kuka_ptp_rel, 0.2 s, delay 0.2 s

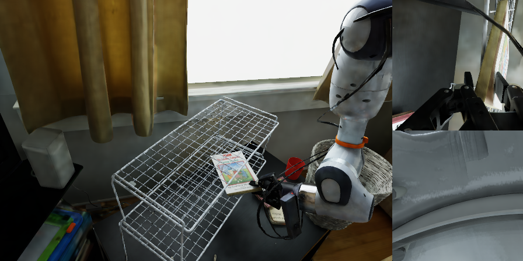R joints -7 53 -8 -137 136 106 -93, 472 9 193, 76 47 -45, 38 24 89, 31. Camera 11 445 870, 74 -31 -60, -34 -94 7

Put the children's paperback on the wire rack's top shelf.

PTP_REL {A1 -0.07, A2 -0.31, A3 -0.01, A4 -0.27, A5 -0.11, A6 -0.05, A7 0.15}
GRIP(0.2)
